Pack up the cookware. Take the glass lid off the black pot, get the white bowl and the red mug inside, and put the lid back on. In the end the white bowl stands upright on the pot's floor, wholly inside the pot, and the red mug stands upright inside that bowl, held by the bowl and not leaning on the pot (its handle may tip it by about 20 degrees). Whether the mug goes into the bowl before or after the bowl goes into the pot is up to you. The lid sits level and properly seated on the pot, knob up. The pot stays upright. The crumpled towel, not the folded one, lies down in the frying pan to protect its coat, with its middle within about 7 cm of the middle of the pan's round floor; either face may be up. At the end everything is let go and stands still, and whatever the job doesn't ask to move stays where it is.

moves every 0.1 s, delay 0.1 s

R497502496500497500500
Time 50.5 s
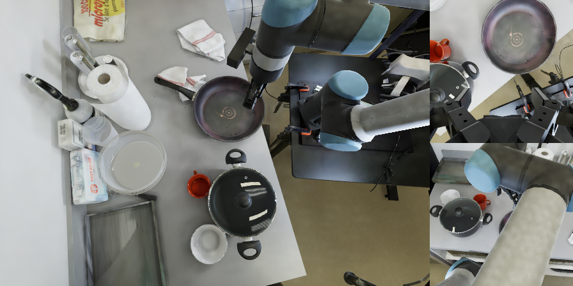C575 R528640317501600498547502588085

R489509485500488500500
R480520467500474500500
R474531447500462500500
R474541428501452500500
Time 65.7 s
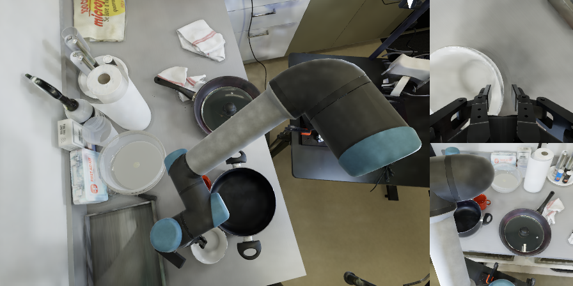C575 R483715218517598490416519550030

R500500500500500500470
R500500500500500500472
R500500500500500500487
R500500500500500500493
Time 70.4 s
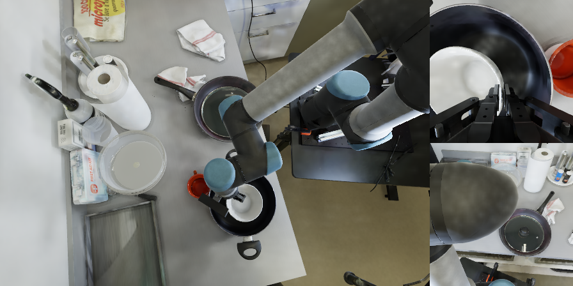C575 R515708254516598490416519550007

R501506501
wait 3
R500504500
R500508500
R500509500
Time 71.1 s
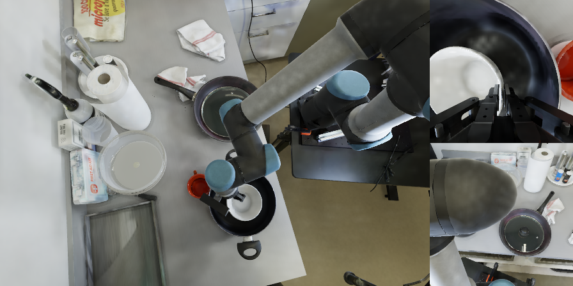C575 R515710254516598490416519550007

R500508500
R500506500
R501506500
R501504500500500500523
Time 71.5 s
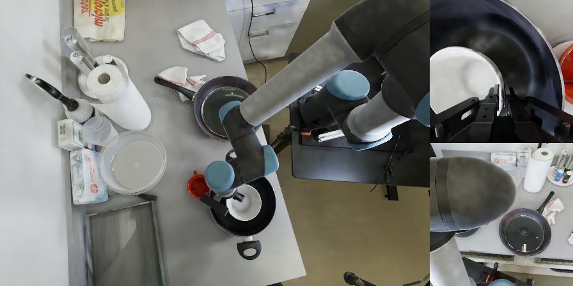C575 R514713254516598490416519550007

R501502500500500500523
R501501500500500500523
R501500500500500499512
R501494500
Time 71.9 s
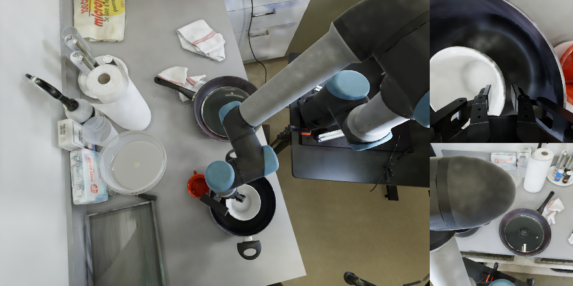C575 R515713254516598490416519550030

R500488500
R500483500
R499482500
R499482499
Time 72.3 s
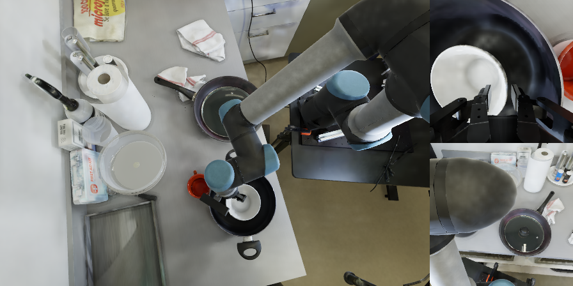C575 R515709254518598490416520550030

R498481499
R498481499
R498480499
R498485499
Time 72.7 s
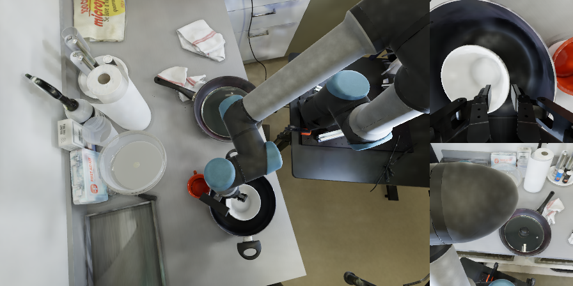C575 R515703254518598490416520550030

R498484499
R498484499
R498480499
R499484499
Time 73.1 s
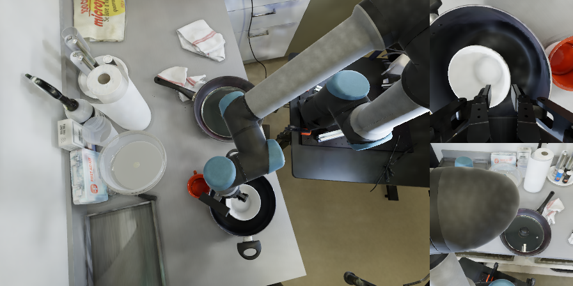C575 R515698254518598490416520550030

R499489499
R499495499
R498497499
R498497499
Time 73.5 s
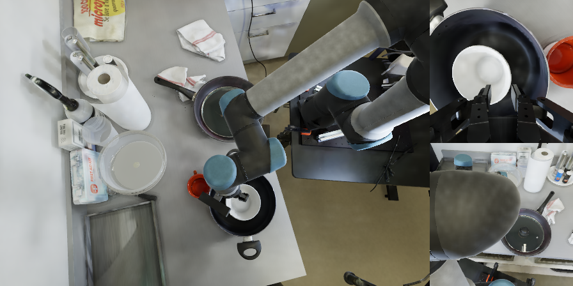C575 R515696254518598490416520550030

R498497499
R499497499
R499498500
hold
hold
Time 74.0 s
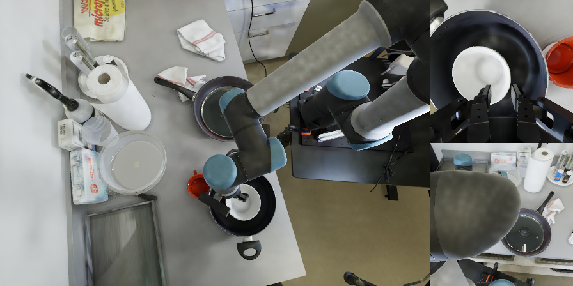C575 R515696254517598490416520550030

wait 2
R475499505501500502500
R419498522502500504500
R371500542503500506500
R405502535503500504500
R438504529502500502500
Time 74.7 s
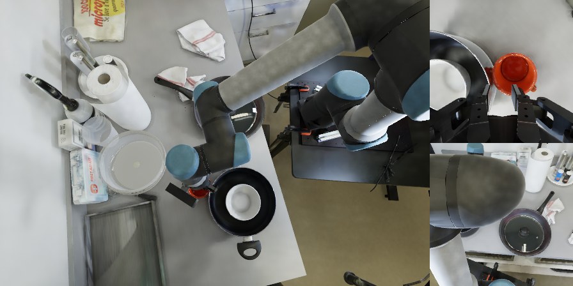C575 R480695264511599493415513550030

R478504512
R483504510
R501503501
R501503501
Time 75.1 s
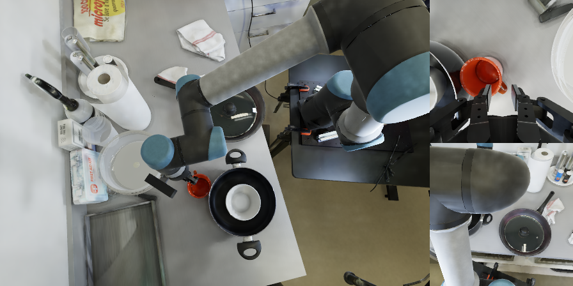C575 R475695267511599493415513551030

R501503501
R501503501
R501502501
R501502500
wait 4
R501520498
R505555495
R508568494
R507544496
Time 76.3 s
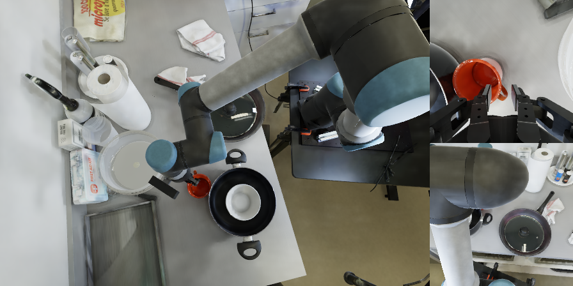C575 R476711266511599494415513551030

R503513498
hold
hold
hold
R500499499500500500470
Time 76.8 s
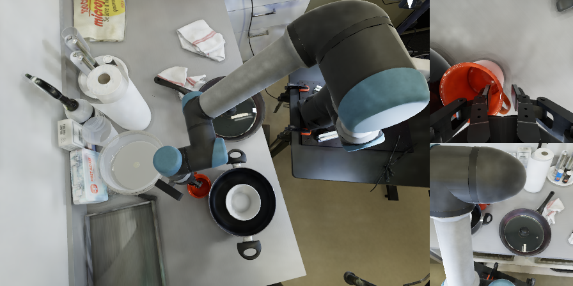C575 R477714266511599494415513551030

R500499500500500500470
R500499500500500500471
R500499500500500500487
R500499500500500500493
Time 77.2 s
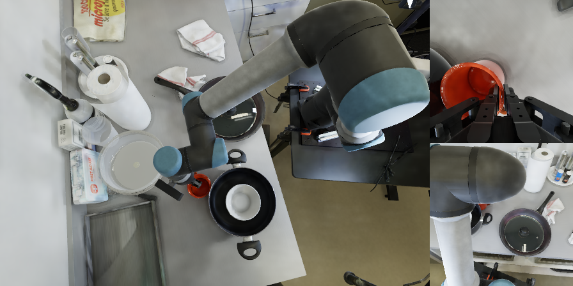C575 R477714266511599494415513551007

R500499500500500500493
R497490500500500500493
R492466500
R487436501
R486415503
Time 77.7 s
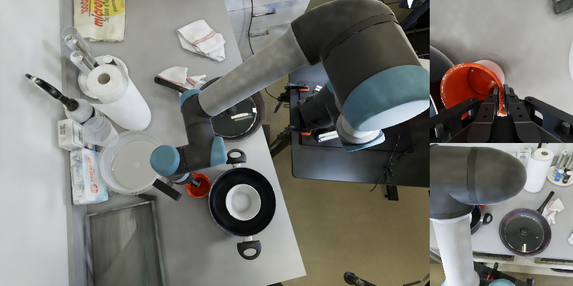C575 R475704266512599494415513551007

R490416505
R495438505
R498469503
R498490501
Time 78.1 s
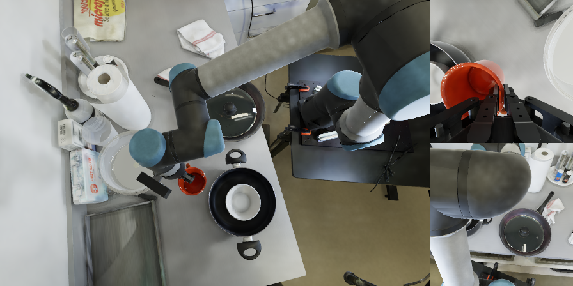C575 R474681267512599494415513551007

R498497501
R498498501
R498498501
R498498501
R498498501
R499499500
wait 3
R513499491502500501493
R548498470508500501493
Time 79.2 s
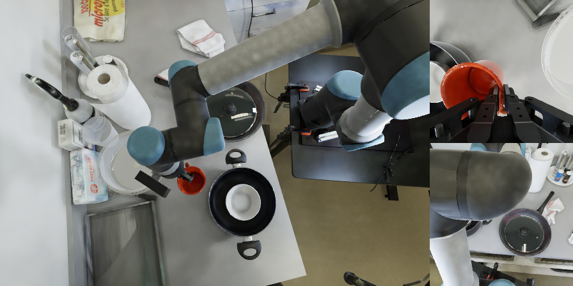C575 R474680267511599494415512551007

R590498450514500503493
R618498445517500505493
R615499458515500507493
R583499476510499506493
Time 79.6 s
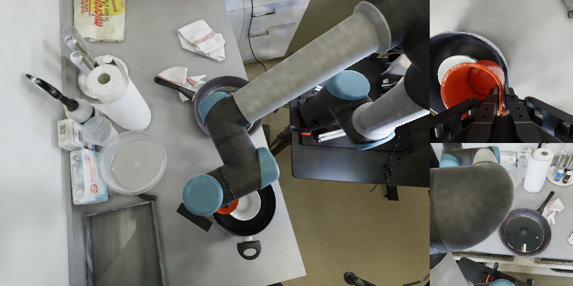C575 R510679249505599513414498552007

R539500491505500503493
R510501499
R501502501
R501503500
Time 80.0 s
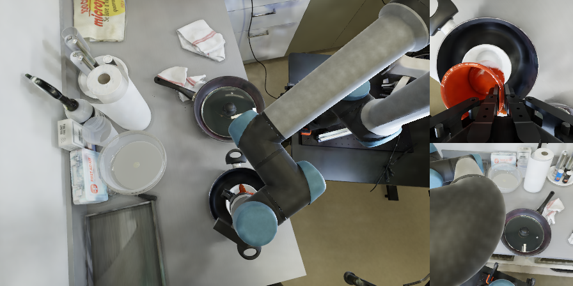C575 R519679247502599517415493551007

R501502500
R501502500
R501502500
R501502500
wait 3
R500514500
R499543499
R500568499
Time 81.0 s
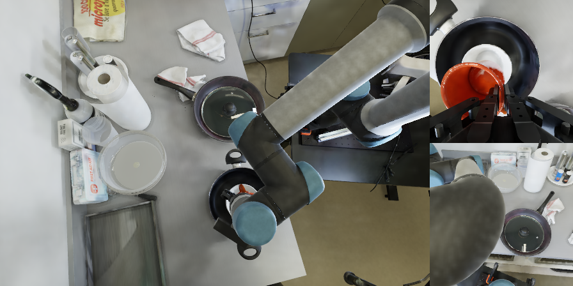C575 R519684247502599517415493551007

R502564501
R502534501
R501509501
hold
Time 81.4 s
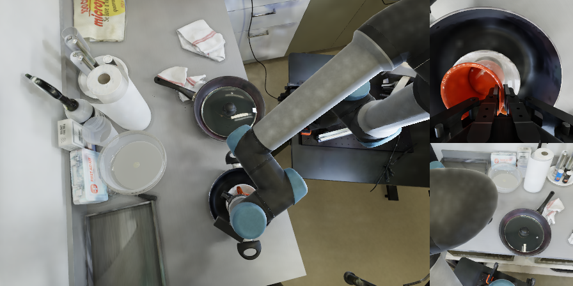C575 R520701247503599517415493551007

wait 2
R500504500
R500509500
R500511500
R500510500
R500507500
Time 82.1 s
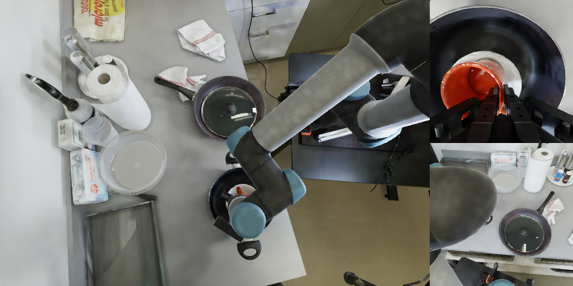C575 R520704247502599517415493551007

R500507500
R500506500
R500506500
R501503500500499500519
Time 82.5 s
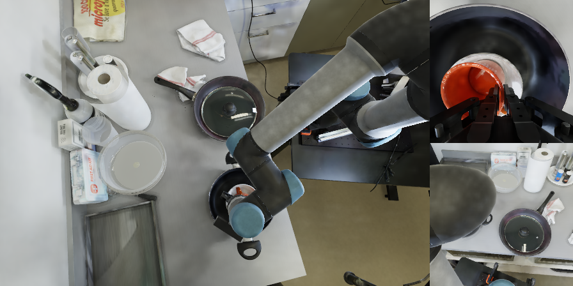C575 R520706247502599517415493551007

R501501500500499500519
R500500500500500500519
R500500500500500500508
R500494499
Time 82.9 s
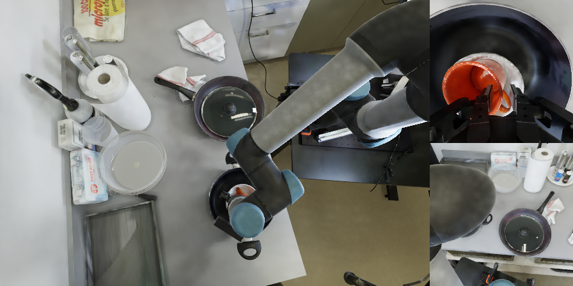C575 R520706247502599517414493551026

R499488498
R499483497
R499482497
R499484497
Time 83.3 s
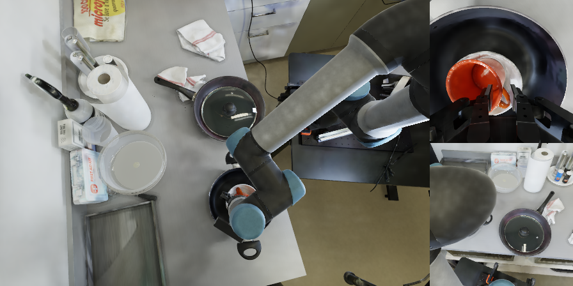C575 R520702247503598517414494551026

R498483497499500501540
R498482498499500501540
R499480498499500501540
R499486499500500500530
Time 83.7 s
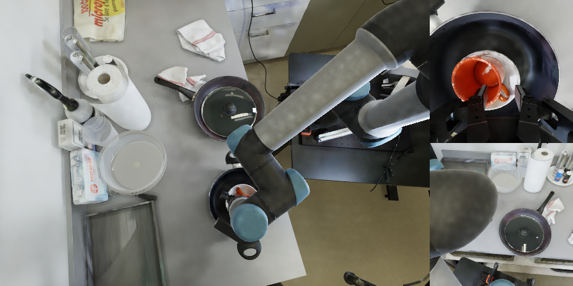C575 R520697246502599517414493551053

R499492499500501500517
R498497499500501500505
R499498499
R499498499
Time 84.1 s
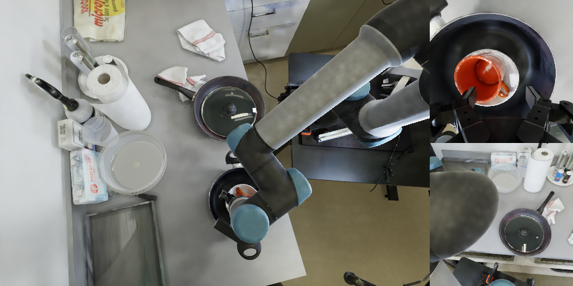C575 R520695246503598517414494551070

R499498499
R499498499
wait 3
R497499505
R490499519499500500500
R480498539498500499500
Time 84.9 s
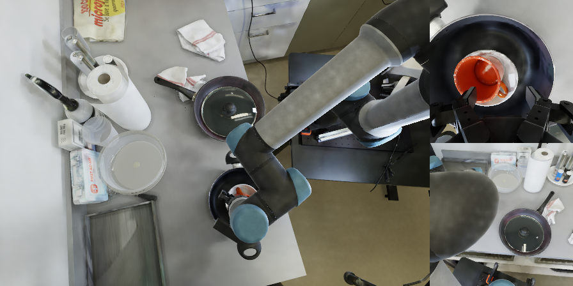C575 R519694248503599517414494551070

R473498560496500498500
R471498578496500498500
R473498592495501498500
R479499601495501499500
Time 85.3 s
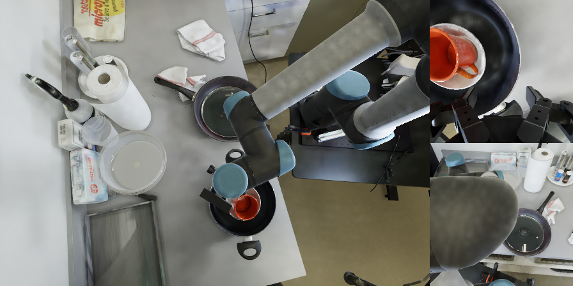C575 R508693274505599512415498552070

R487500605494501500500
R497502606495500501500
R506502602495500501500
R515504594496500502500
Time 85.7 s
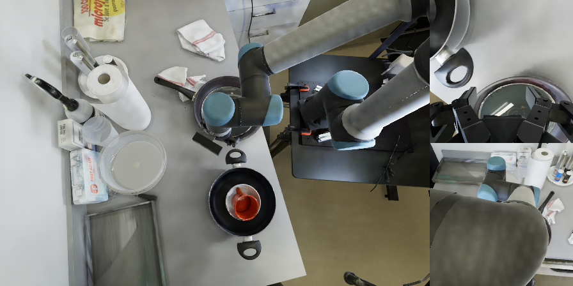C575 R506693312505600505415501553070

R520504582496500503500
R523505569497500503500
R522505555498500502500
R519505540
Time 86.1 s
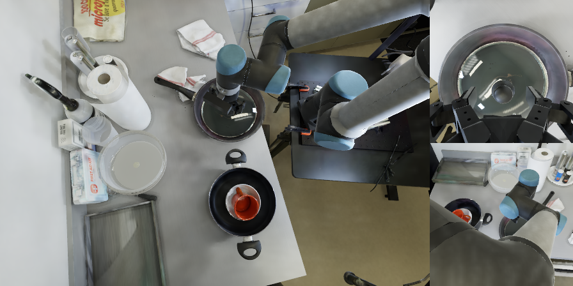C575 R513695339501600501415501553070

R513504523499500501500
R507502510
R503501502
hold
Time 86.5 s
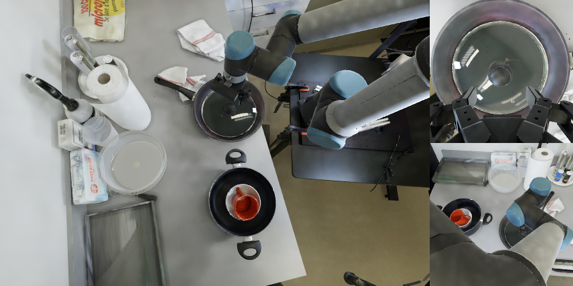C575 R516695345500600500415500553070

R501502500
R501502500
R501502500
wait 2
R500507500
R498524501
R498543501
R500554500
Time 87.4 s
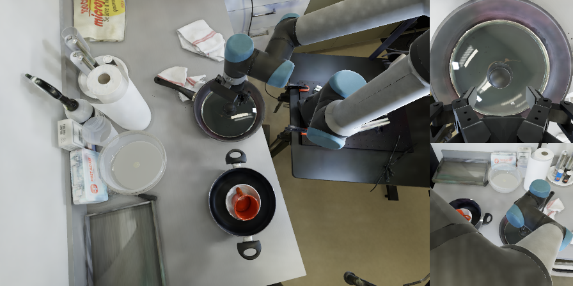C575 R515703345500600500415500553070

R503551499
R504536498
R502518499
R501505499
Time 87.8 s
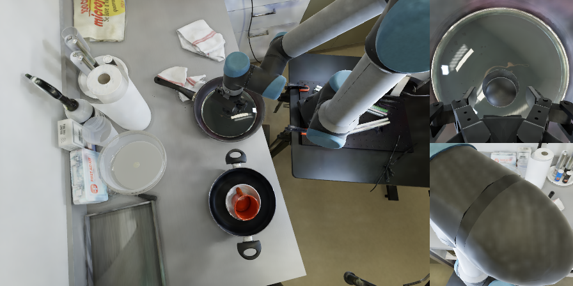C575 R516717345500600500415500553070

hold
hold
hold
R500500500500500500460
R500499500500500500460
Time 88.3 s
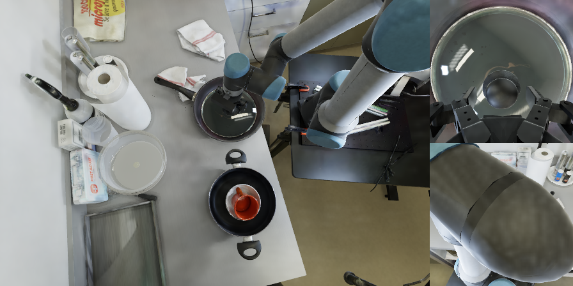C575 R516717345500600500415501553069

R500499500500500500460
R500498500500500500460
R500499500500500500460
R499499500500500500460
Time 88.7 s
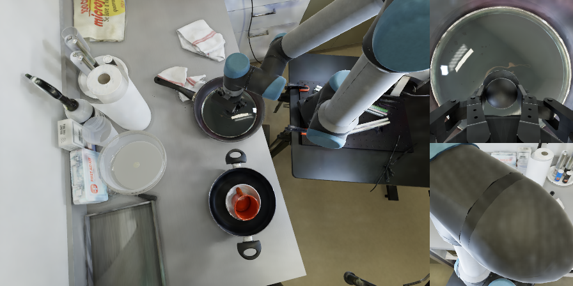C575 R516717345501600500415501553043

R499499501500500500460
hold
R498493501
R495477502
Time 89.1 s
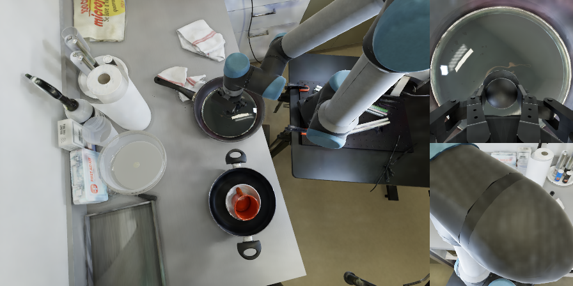C575 R516716345501600499415501553043

R493455503
R494437503
R499430501
R503436499
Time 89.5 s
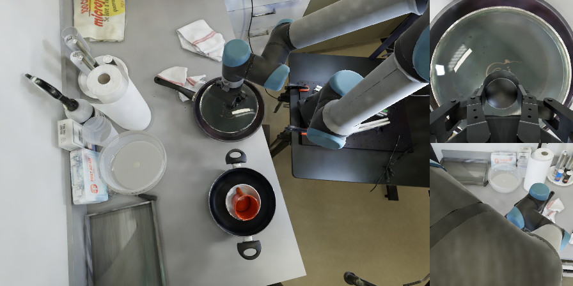C575 R515701345501600499415501553043

R504455498
R502478499
R500493500
R499498501
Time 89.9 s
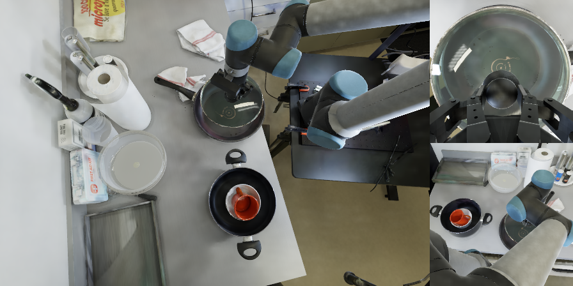C575 R516686345501600499415501553043

R499498501
R499498501
R499498501
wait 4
R498500496
R493499484
R487499467
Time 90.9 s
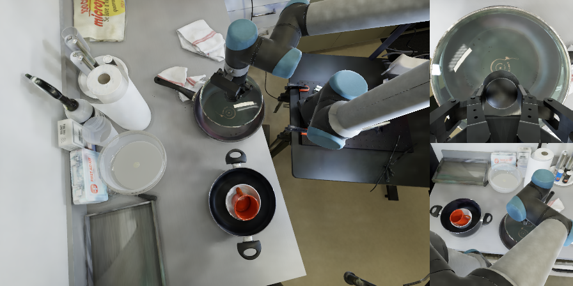C575 R515686343501600500415501553043

R482498448
R481499431
R484499415500499500490
R490500403
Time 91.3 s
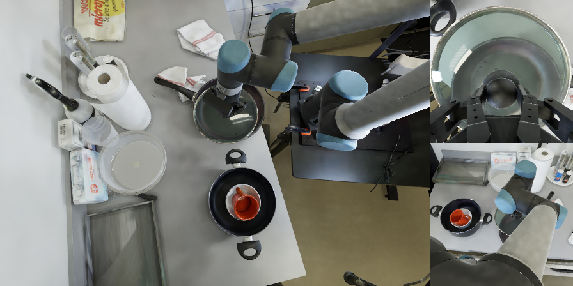C575 R509685320501600500415501553043

R499501394
R509502390
R519503390
R528504396500499500490
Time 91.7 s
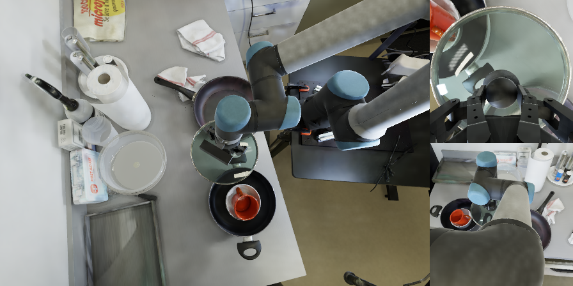C575 R511685281500600500415500552043

R534505407
R535505422
R530504440
R520504463
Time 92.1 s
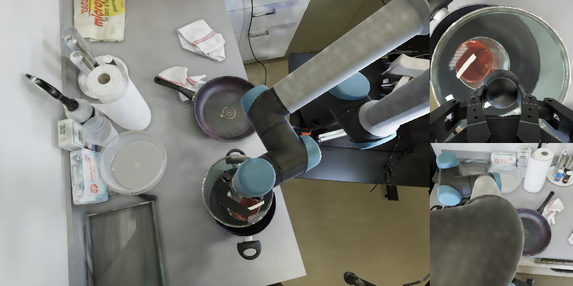C575 R523686251500600500414500551043

R509503484
R502502496
hold
R501502499
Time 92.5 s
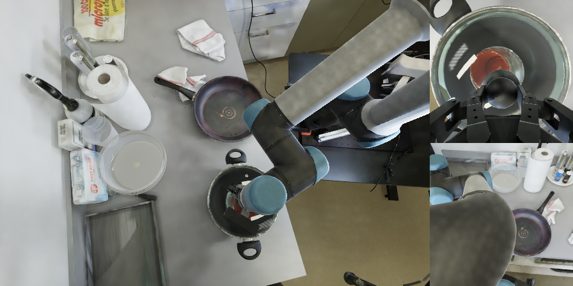C575 R525686247500600500414500551043

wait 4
R501507501
R502512502
R502513502
R501510501
R500508501
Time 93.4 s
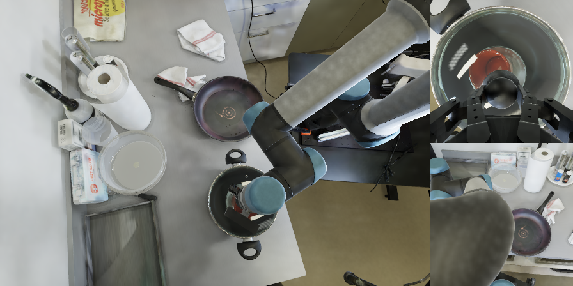C575 R526690248500600500414500551043

R501507501
R501507501
R501507501
R500507501
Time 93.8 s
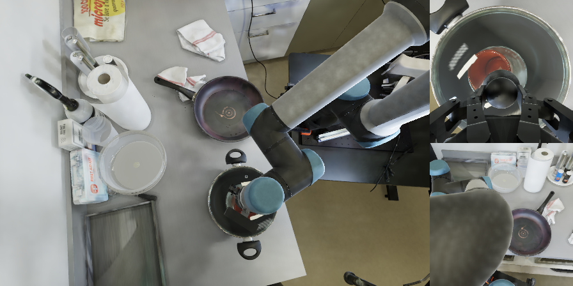C575 R526692248500600500414500551043

R501506501
R501506501
R501505501
R500503501
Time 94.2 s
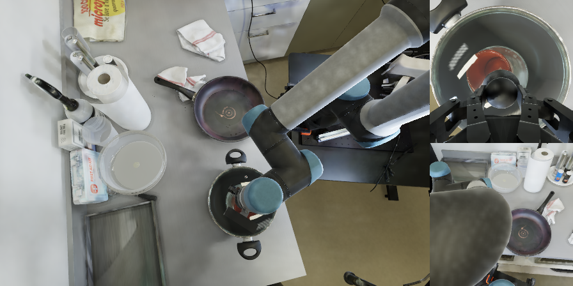C575 R526694248500600500414500551043

R500501501500499500540
R501500501500499500540
R501500501500500500540
R500500501500500500534
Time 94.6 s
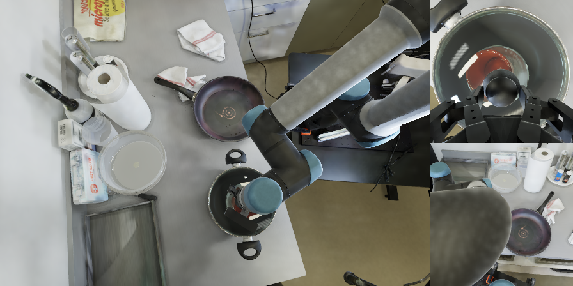C575 R526694248500600500414500551057

R500494501500500500522
R500487500500500500509
R500483500
R500482500
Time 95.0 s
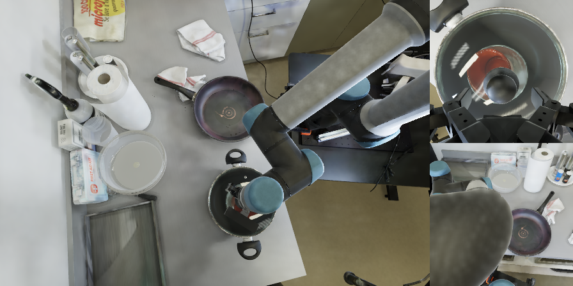C575 R526691248500600500414500551085

R500482500
R499481499
R499484499
R499490499
